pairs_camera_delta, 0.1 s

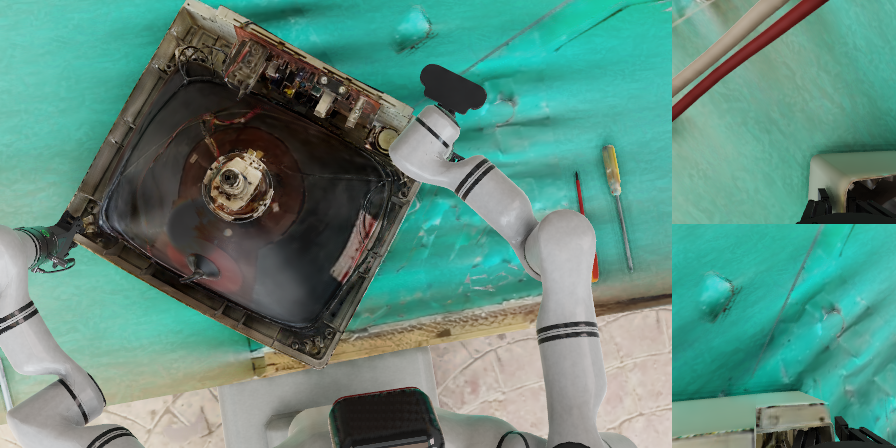R 169 -115 1376, 16 -2 99, 87 47 -13, 22. L -420 19 1330, 4 -8 100, 46 -88 -9, 19. Camera 1449, 8 -8 -99

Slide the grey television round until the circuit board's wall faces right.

R: position x=-3 y=-2 z=-2 rotation rx=+1.6 ry=+2.5 rz=-2.4 grip=-5 | L: position x=+5 y=-7 z=-2 rotation rx=+1.3 ry=+0.6 rz=+0.4 grip=-1
